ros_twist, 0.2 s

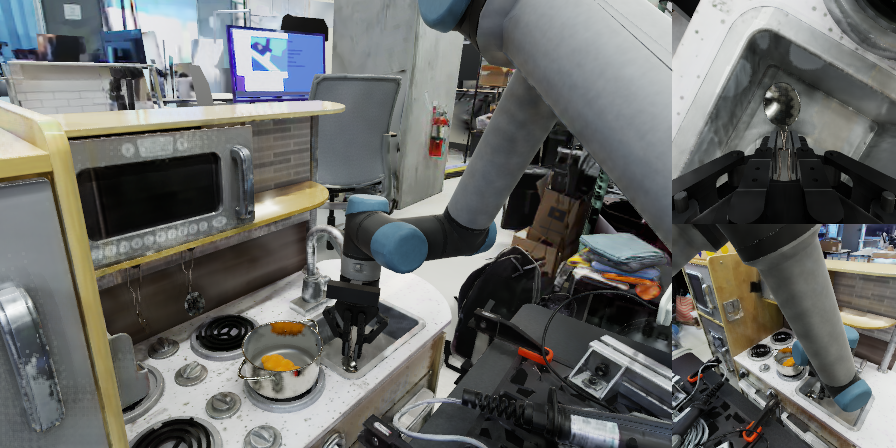R 600 -132 -19, -6 14 -99, 87 49 2, 11. Camera 186 389 499, 62 -69 -36, -73 -68 4

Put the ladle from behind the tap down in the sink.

twist: {linear: {x: 0.003, y: 0.000, z: -0.018}, angular: {x: 0.00, y: 0.00, z: 0.00}}
gripper: {position: 0.000}
